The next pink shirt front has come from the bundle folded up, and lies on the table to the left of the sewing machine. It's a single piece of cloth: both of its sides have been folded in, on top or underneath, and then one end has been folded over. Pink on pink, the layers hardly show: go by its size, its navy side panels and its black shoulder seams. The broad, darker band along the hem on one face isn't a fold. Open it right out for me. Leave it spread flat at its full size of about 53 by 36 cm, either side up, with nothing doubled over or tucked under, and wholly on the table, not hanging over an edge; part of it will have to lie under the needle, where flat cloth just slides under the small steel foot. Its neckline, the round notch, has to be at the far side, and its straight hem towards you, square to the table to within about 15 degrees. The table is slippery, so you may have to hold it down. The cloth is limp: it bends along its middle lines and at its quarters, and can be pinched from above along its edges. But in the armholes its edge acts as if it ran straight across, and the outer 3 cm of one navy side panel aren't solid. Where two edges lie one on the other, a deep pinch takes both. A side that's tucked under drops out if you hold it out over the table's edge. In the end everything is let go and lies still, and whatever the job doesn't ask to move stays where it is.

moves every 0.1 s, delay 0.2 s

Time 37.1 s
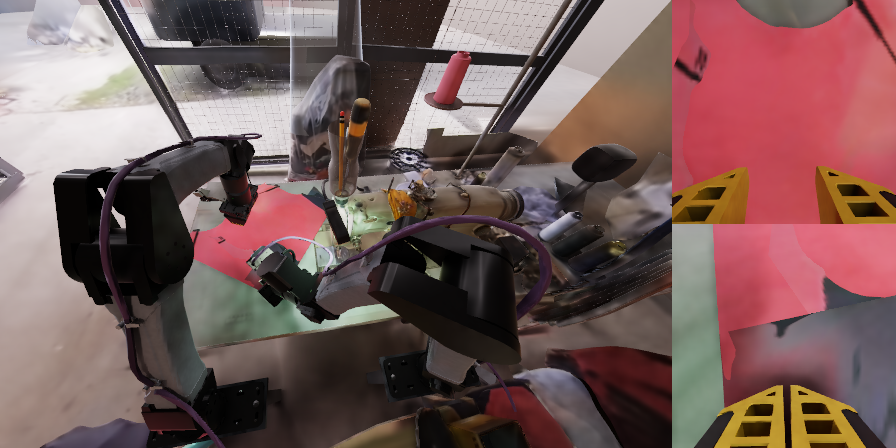C553 R458636305438563546559499581000 L435626339479597507515496599036

R504504500 L488493488500501506500
R504504500 L492482503505501504500
R504504500 L494480507507501503500
R504504500 L495480507507501502500
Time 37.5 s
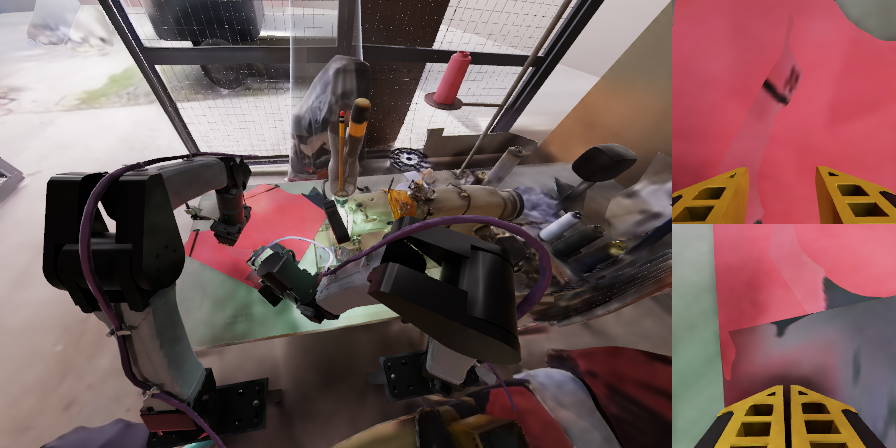C553 R458636305438563546559499581000 L431632330473596495514509599036

R504504500 L496480507507501501500
R504504500 L497481507507501501500
R504504500 L497484506506500501500
R504504500 L498490505504500501500
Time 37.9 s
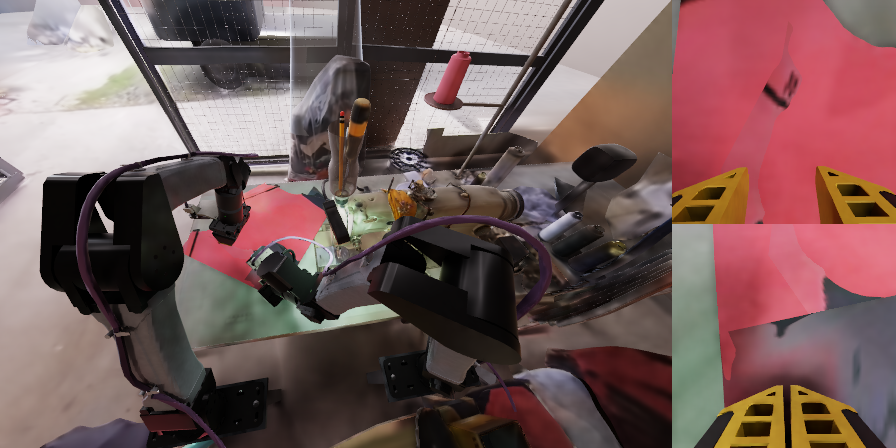C553 R458636305438563546559499581000 L431630330472596498515507599036

R504504500 L499498504
R504504500 L500502503
R504504500 L500502503
R504504500 L500502503
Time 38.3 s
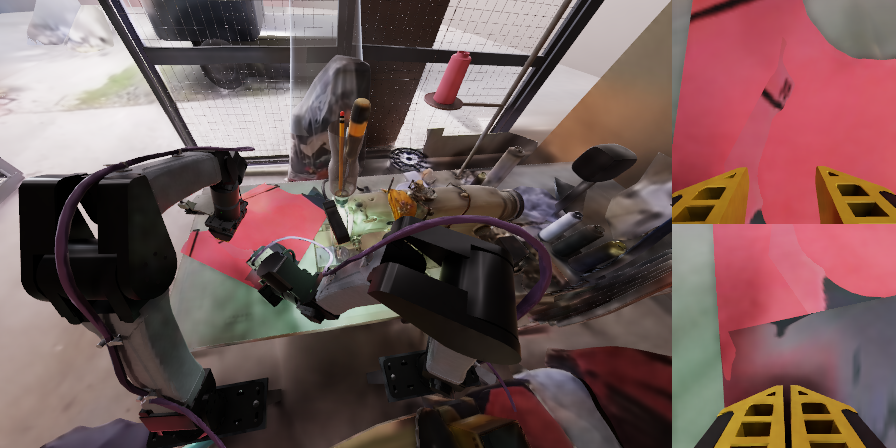C553 R458636305438563546559499581000 L430627331471596501515504599036

R504504500 L500502502
R504504500 L500502501
R504504500
R504504500
